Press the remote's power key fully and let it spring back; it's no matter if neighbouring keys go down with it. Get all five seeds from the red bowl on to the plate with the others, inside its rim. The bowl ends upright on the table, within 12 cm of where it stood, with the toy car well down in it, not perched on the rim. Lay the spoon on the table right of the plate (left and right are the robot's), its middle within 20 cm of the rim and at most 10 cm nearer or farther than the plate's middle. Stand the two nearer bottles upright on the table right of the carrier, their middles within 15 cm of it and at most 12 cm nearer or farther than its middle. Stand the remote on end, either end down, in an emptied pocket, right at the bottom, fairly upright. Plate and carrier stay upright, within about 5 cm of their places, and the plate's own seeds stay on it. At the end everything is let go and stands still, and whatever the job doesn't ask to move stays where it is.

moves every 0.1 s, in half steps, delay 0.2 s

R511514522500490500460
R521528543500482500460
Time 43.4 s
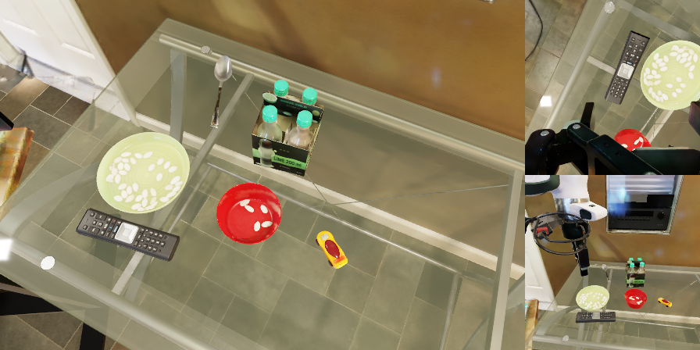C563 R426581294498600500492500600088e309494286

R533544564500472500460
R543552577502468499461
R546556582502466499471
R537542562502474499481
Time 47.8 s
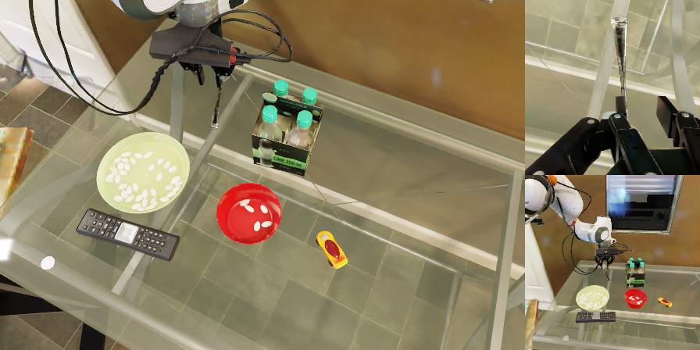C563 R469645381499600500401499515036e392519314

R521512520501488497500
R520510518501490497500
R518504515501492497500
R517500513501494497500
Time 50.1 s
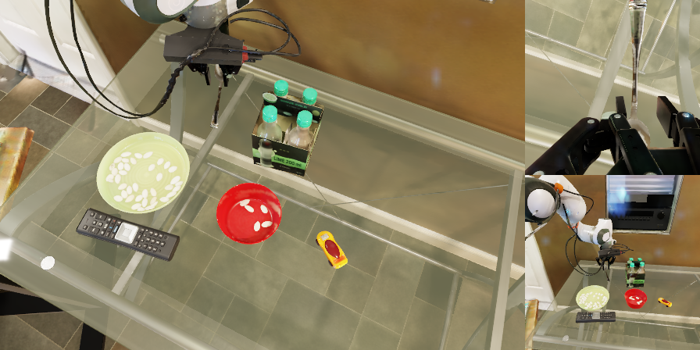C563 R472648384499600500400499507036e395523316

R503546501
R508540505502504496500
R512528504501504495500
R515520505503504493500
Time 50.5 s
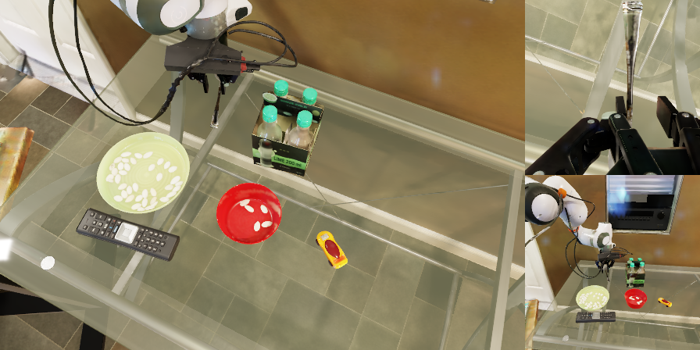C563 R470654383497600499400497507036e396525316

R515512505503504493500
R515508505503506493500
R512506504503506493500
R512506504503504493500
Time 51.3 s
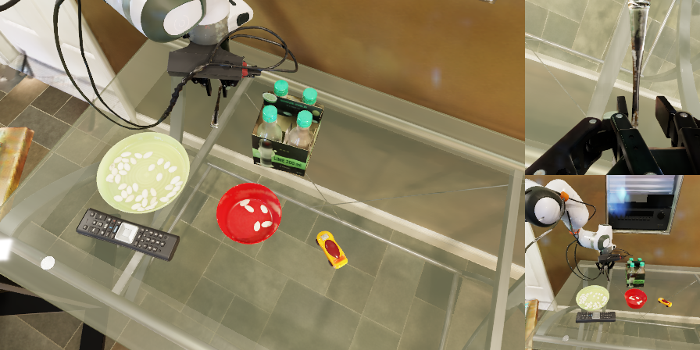C563 R471657384498600500400498507033e397527317

R499500498500500500487
R498494497500500500495
R498494497500500500495
R498494497500500500495
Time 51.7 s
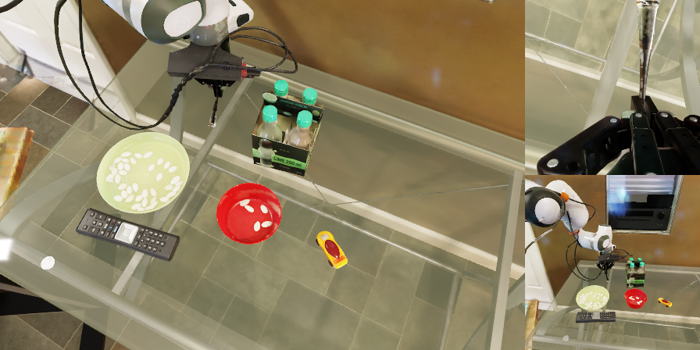C563 R472657384499600500400499509006e397527317

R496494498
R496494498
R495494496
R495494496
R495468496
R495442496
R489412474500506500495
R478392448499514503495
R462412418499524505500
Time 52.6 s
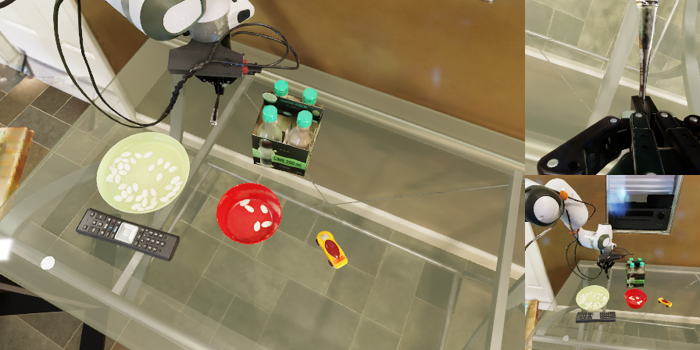C563 R473654385501600501400501509005e396526317

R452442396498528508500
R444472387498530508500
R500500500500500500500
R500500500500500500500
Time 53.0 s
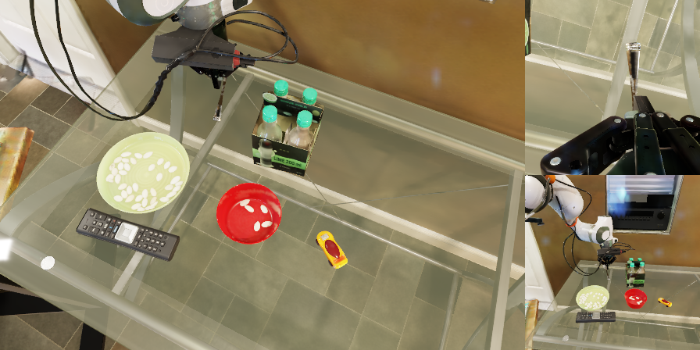C563 R473642376503600500402502519000e391517312

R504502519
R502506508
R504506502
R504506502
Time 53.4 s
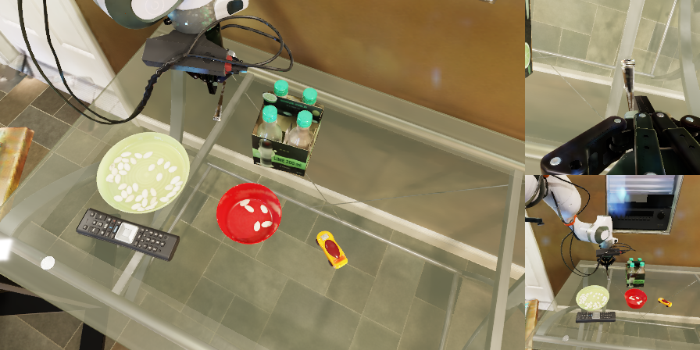C563 R471641373503600499402503521000e389514311

R509510527499496503536
R512514547500492504536
R515516561500490504533
R513524560500488507523
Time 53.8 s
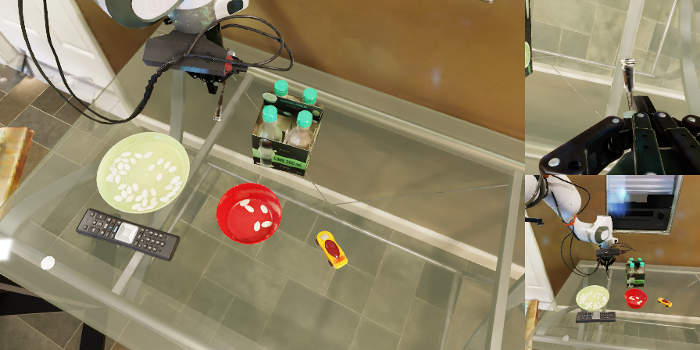C563 R472641374503600500402503521008e389515311

R511528549498486508514
R511528538498488508505
R510526529498488508500
R509522523498488508500
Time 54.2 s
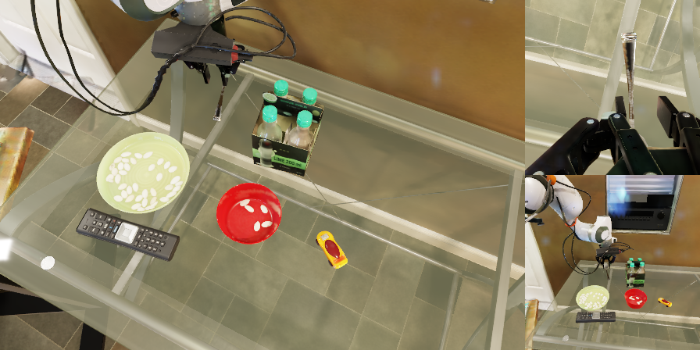C563 R472643381503600501402503518036e391518314

R506518522498490508500
R506516522500490507500
R504516523499490505500
R502514520499490505500
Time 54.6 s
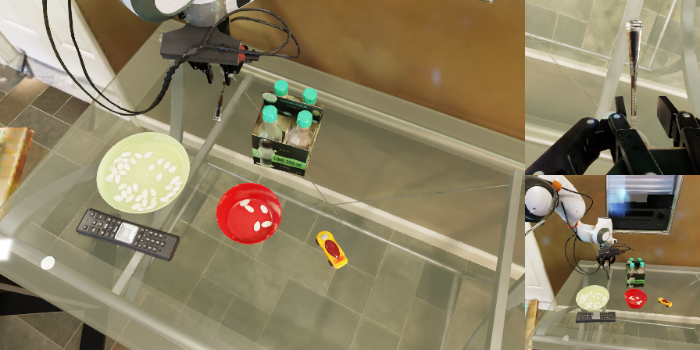C563 R474646384502600501401501514036e394522316

R502512515497492507500
R502508511497494507500
R501504506499494505500
R500502504499494505500
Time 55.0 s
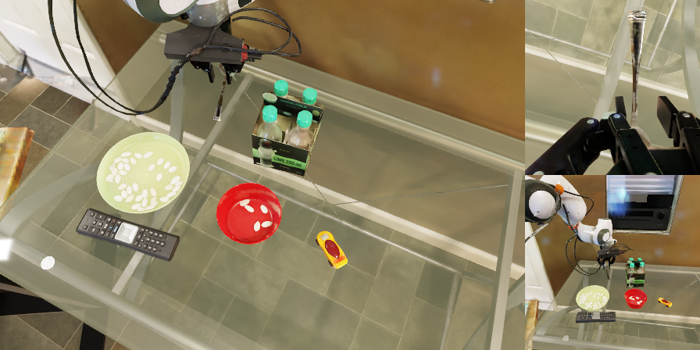C563 R474648386501600501401501512036e395524317

R500502504499494505500
R500502504499496505500
R500504504
R501504502
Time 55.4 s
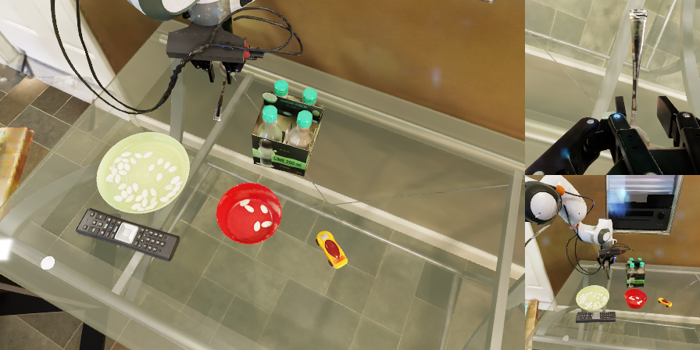C563 R474648386500600500401500511036e395525317

hold
hold
hold
R499496498
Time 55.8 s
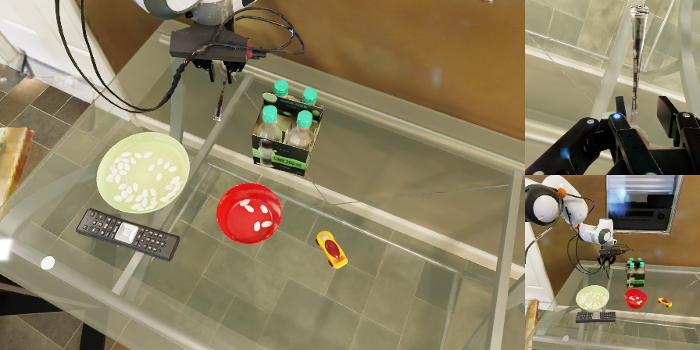C563 R474649387499600500400499510036e396526318

R497496499
R497498499
R497498499
hold
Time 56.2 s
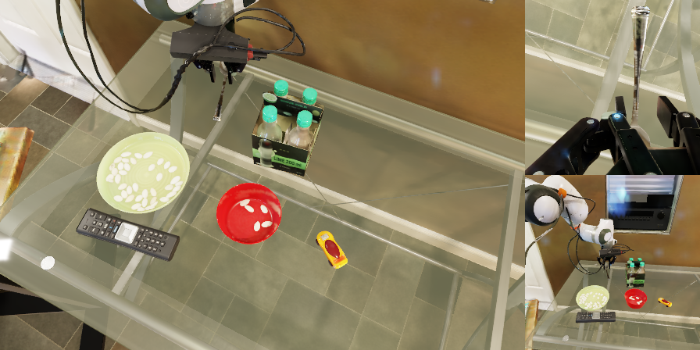C563 R475649387499600500401499510036e396526317

hold
R495518499
R491536501
R491548501
R494554501
R499546503
R506536506501502495500
R509522507503502493500
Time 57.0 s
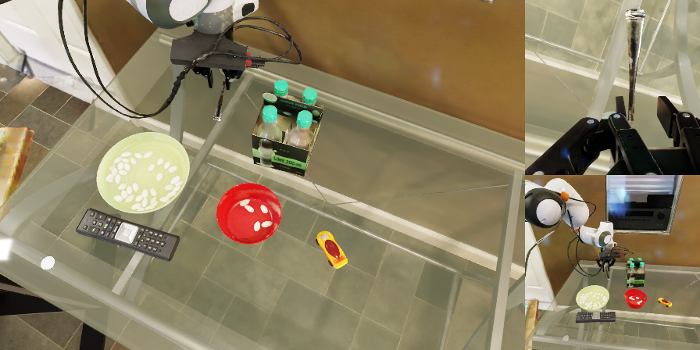C563 R472654386496600499401496510036e397528318

R511512507502502492500
R511508507502502492500
R510508506500504493500
R510508506501504495464
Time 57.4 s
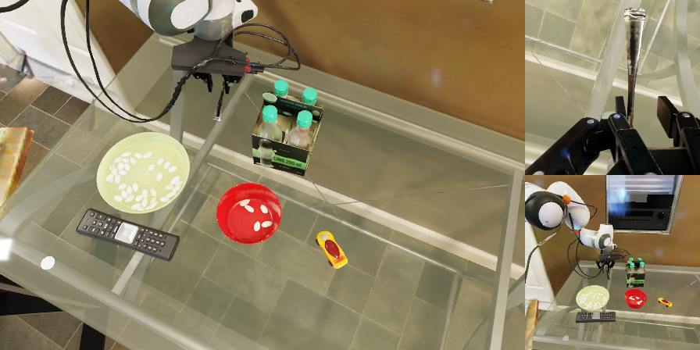C563 R472656386496600499401496509036e398530318

R510508506501504495464
R509508504501502495467
R505506501500502496477
R501504502499502498487
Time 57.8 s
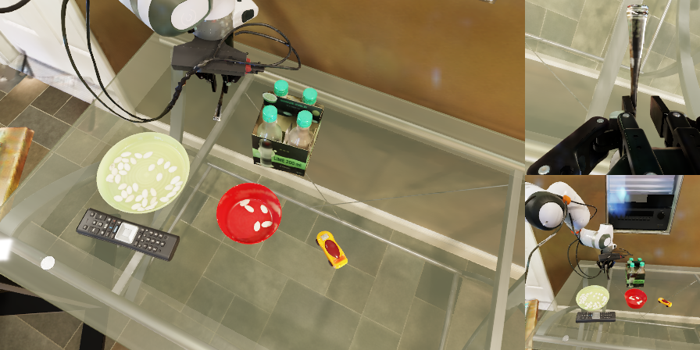C563 R473657387497600500401497510018e398530318

R497502499499500498495
R496502498500500500495
R498502497500500500495
R497502495
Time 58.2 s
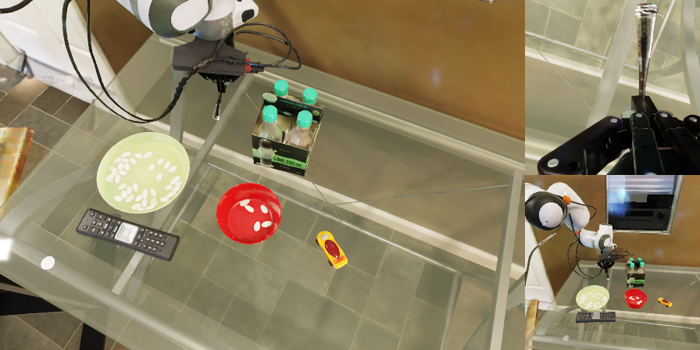C563 R474657388499600500401499511005e398530319

R497502495
R497502495
R497502495
R497476495
R497448495
R490434471500508500495
R482422446498516501495
R475424431499520503495
R469436416500524504495
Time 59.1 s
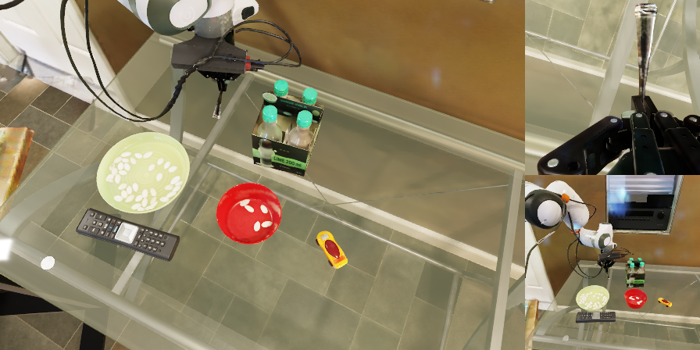C563 R474654386500600500401500512005e397528318

R462452409502526503495
R459464404502530503495
R464472433504522502495
R464472433504522502495
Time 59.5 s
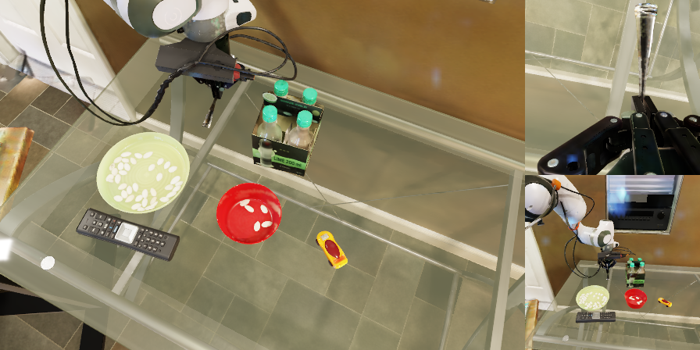C563 R472649374500600498403500524005e393520313

R464472433504524500495
R465470421504528500495
R471470440504522500495
R469468437504522500495
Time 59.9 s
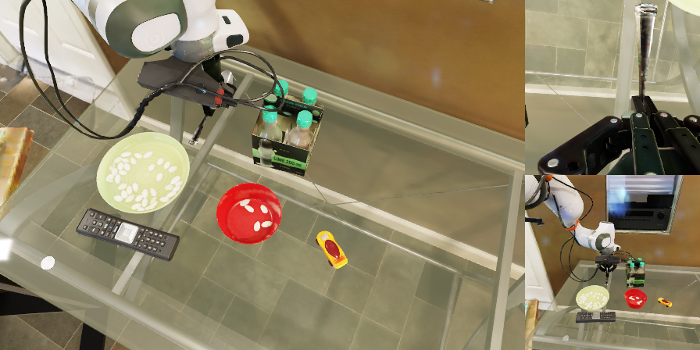C563 R469649363499600498406500535005e390514309

R469468432504524500495
R466470423504528500495
R472472442503520501495
R473472439503522501495
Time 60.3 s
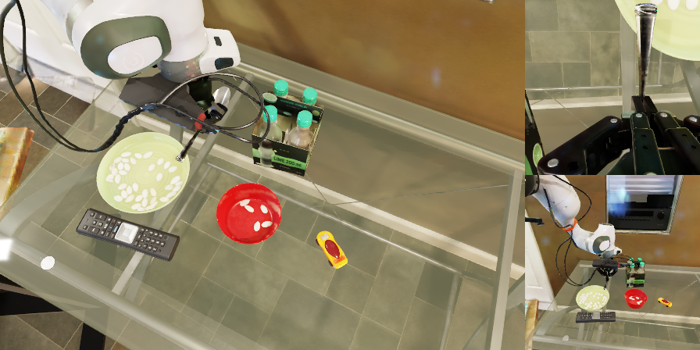C563 R465648351499600499411500546005e386510305

R472472438504524500495
R470472427504528500495
R476474444504520500495
R476472440504522500495
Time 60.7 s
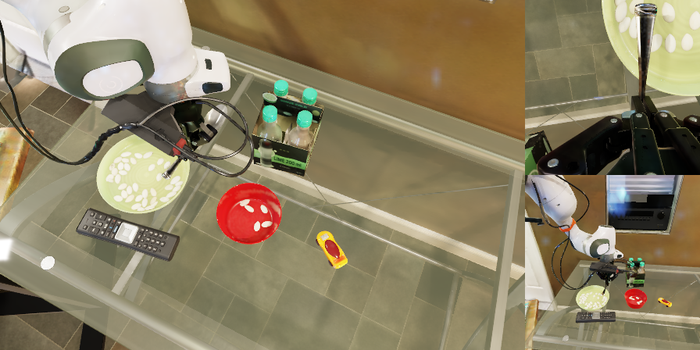C563 R462647340498600498417500556005e382506301

R475472435503524498495
R474472425503528498495
R479474445503520498495
R477474442503522498495
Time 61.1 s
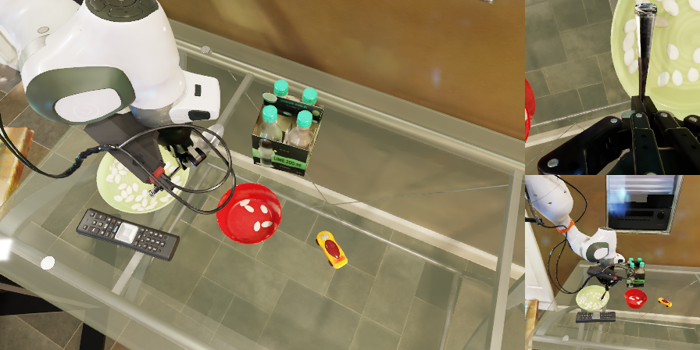C563 R459647329498600499425500566005e378503298

R476474440504524500495
R475474427504528500495
R482474446503520498495
R481474441503520498495
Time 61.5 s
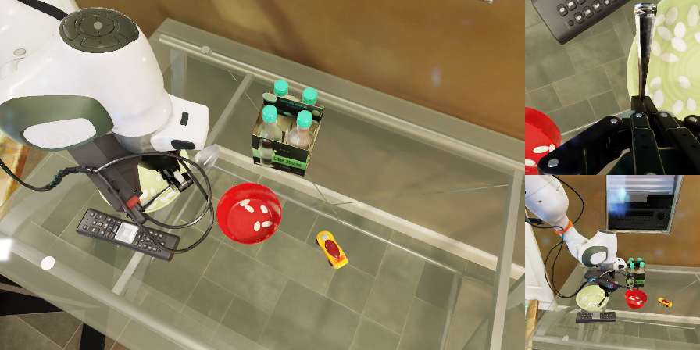C563 R456646320498600499432500573005e375501295

R480474440503524498495
R476474428503528498495
R484476446503520498495
R482476443503520498495
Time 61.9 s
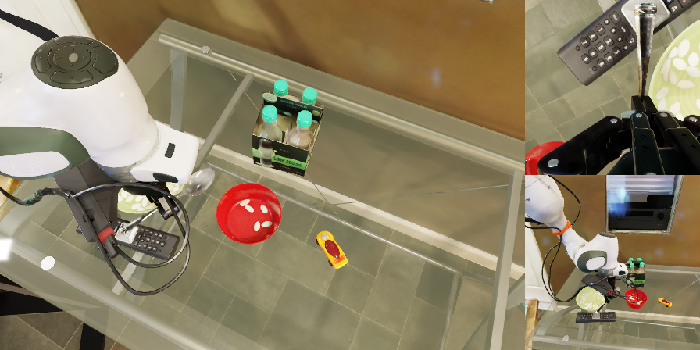C563 R452645307498600499442500582005e371498292

R482476439503522498495
R479476426503528498495
R486478445502520496495
R484478442502522496495
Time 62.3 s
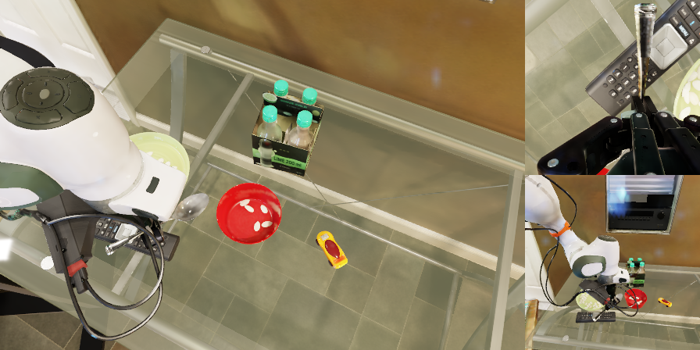C563 R449645296498600499452500588005e368497289

R485480439502524496495
R480482428503528498495
R482502427503534498495
R485516437503534498495
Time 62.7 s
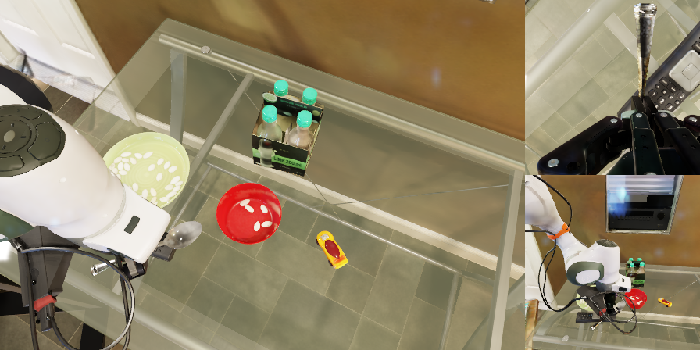C563 R446644286498600499463500593005e366496286

R490528452502532496495
R498524473502522499495
R506530490502518499495
R511530498502514499495
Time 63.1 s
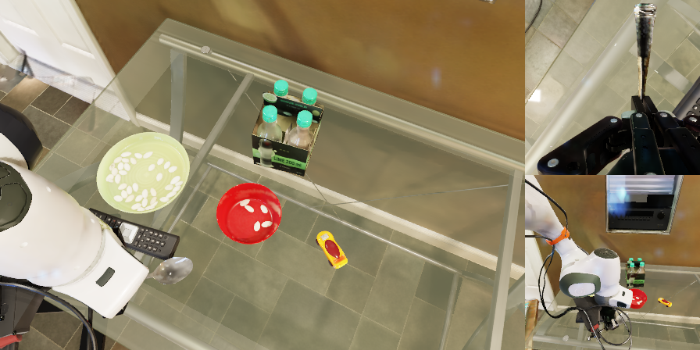C563 R442647275499600499479500598005e366496284

R514530501502512499495
R514528501502512499495
R514524501502510499495
R515520502502508499495
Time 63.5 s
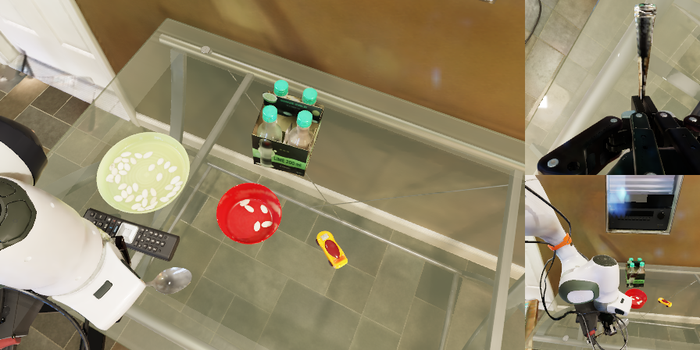C563 R441652273499600499486501599005e369497284

R515518502503508498495
R518518503503508498495
R518514503503506501495
R516510504
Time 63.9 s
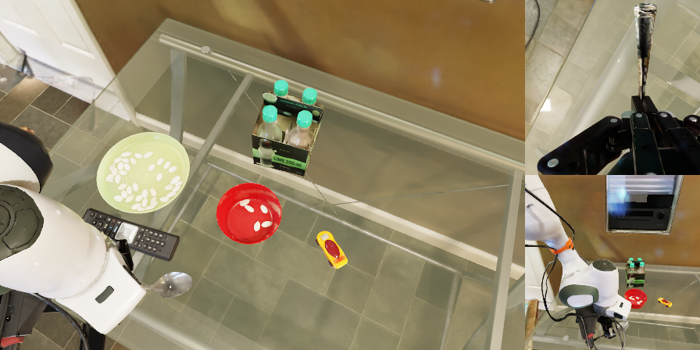C563 R441655273499600499490501600005e372499283

R518504503
R521502504
R521502504
R521502504
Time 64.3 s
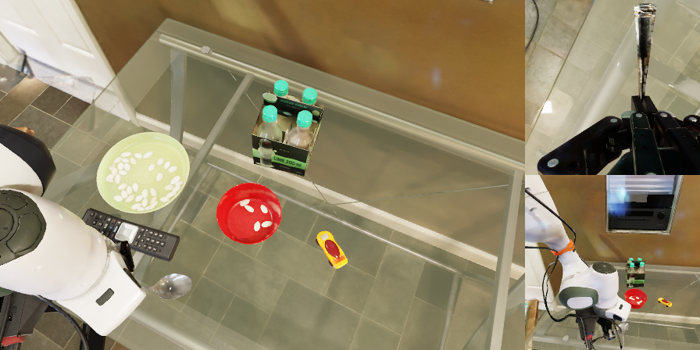C563 R441657273499600499492501600005e374499283

R521502504
R518502503
R512502504
R506500506
hold
R496500500
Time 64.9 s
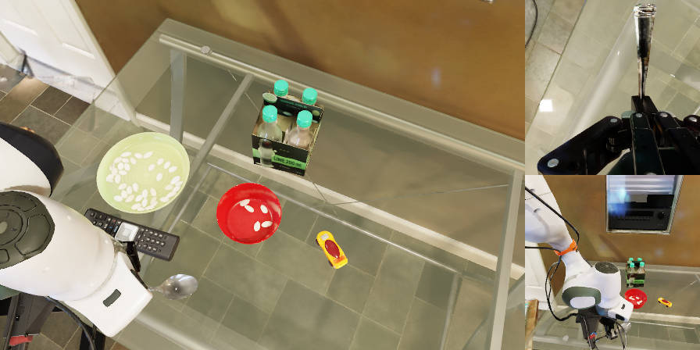C563 R443657273500600500493500600005e375500283

R493500500
R493500500
R493500500
R493500500
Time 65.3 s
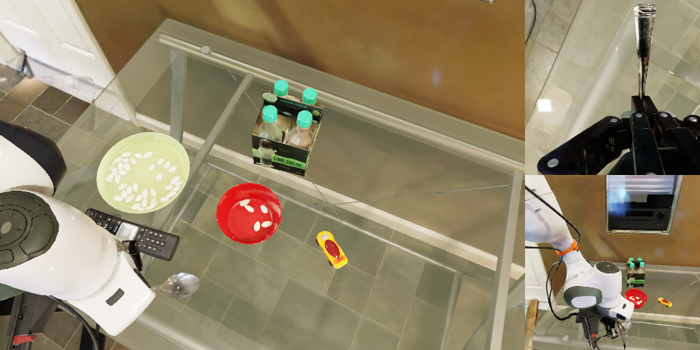C563 R444657274499600500493500600005e375500283

R493500500
R493500500
R494500501
R494500501500500500525
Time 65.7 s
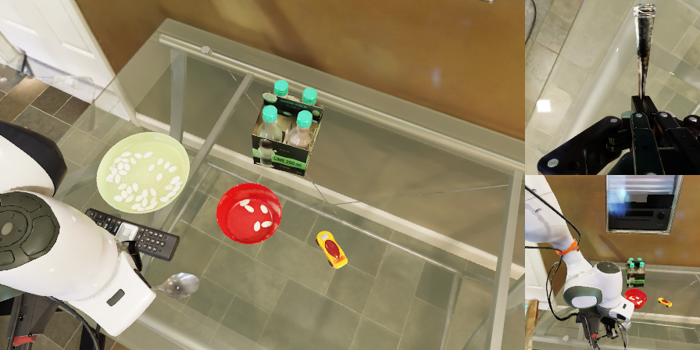C563 R444657273499600500493500600005e375500283

R494500501500500500525
R496500500500500500524
R502498499501500497514
hold
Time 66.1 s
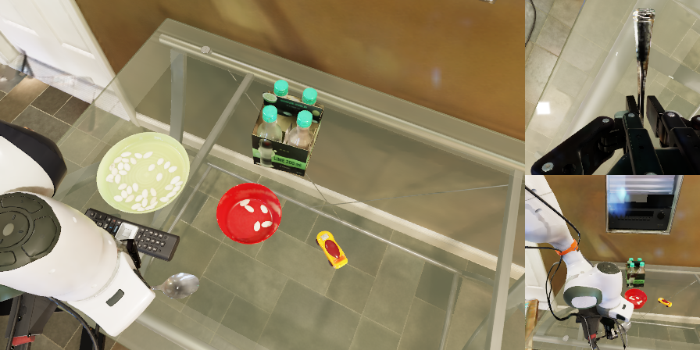C563 R443657273498600500493499600021e375500283

R504496500
R504496500
R504496500
R504496500
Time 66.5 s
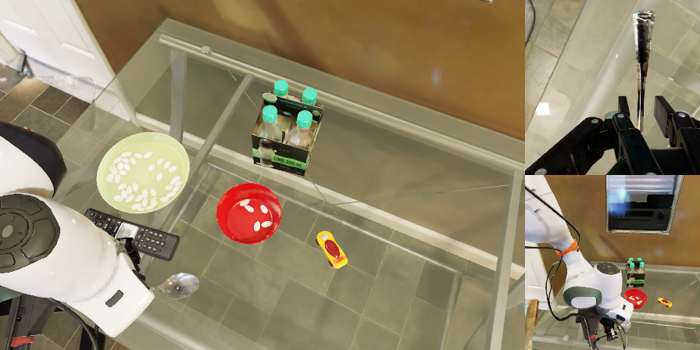C563 R442657273498600501493499600031e375500283

R504496500
R504496500
hold
R503474501
R501450502
R526428512503510493500
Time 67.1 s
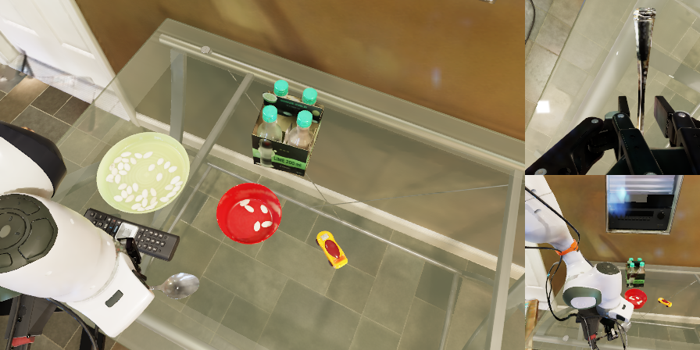C563 R443657273499600501492499600031e375500283

R545414524506518490500
R563426535509526488500
R574442542511530487500
R567464539510528489500
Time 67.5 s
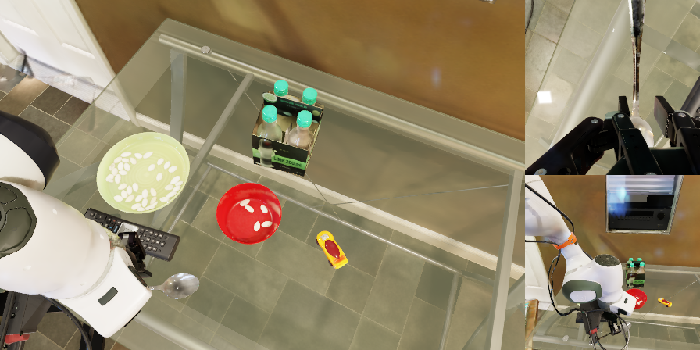C563 R448649274505600502496498600031e370498283

R575476539510530489500
R584480539511532487500
R581486538509528488500
R587488541510528485500
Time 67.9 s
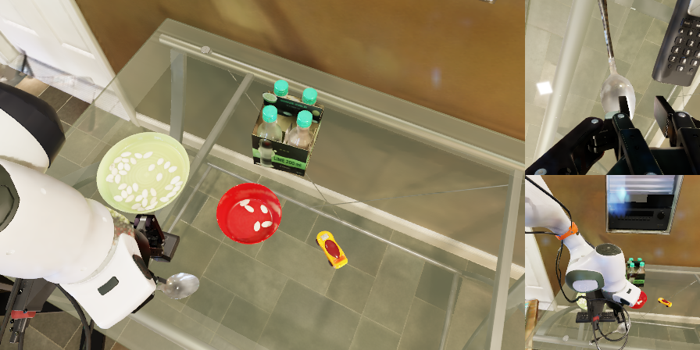C563 R458641279514599506510493599031e367496285

R593492542510530485500
R588496538509528488500
R583502537509526488500
R576506534509524488500
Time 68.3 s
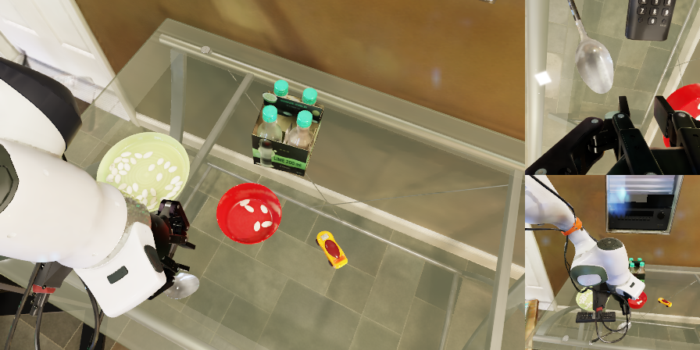C563 R468637284524597508522487597031e369497285

R568510532508522490500
R560512530507520491500
R552512525506516494500
R544516523506516494500
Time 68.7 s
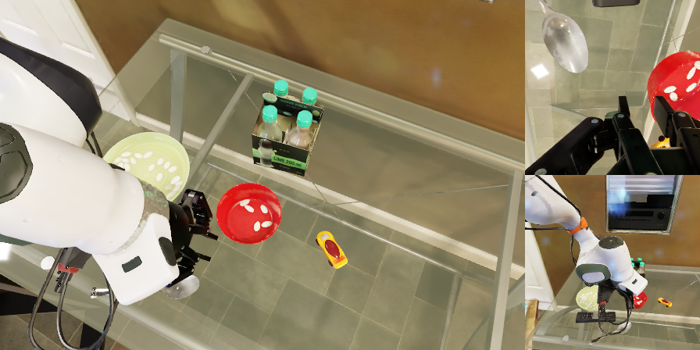C563 R477635287531595509531481593031e372499286

R538522521506514494500
R535526519506514494500
R533528520506514494500
R533528516506514494500
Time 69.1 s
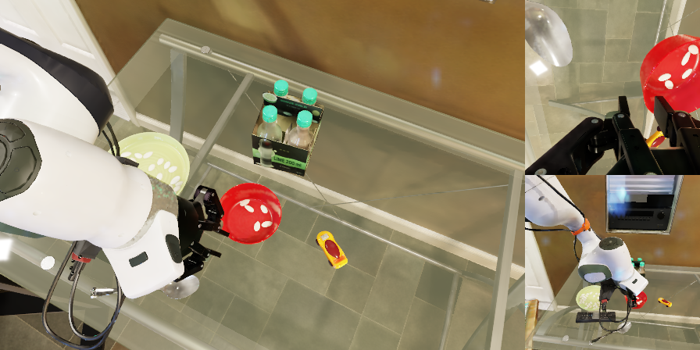C563 R480636289536593508536478591031e375500287

R530526512505512497500
R527520510504508500500
R524516509504506500500
R522512510
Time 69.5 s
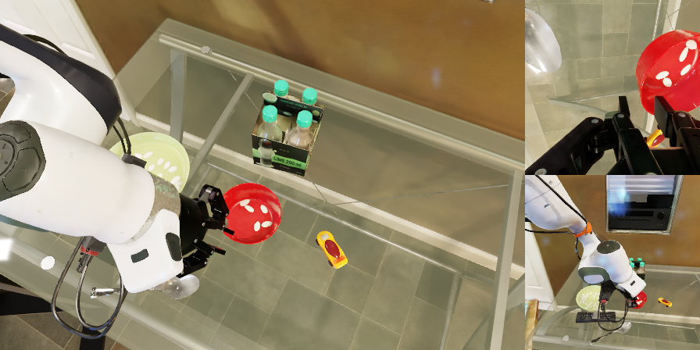C563 R482638290539592508539476589031e378502287

R520512509
R520512509
R517512509
R513510506
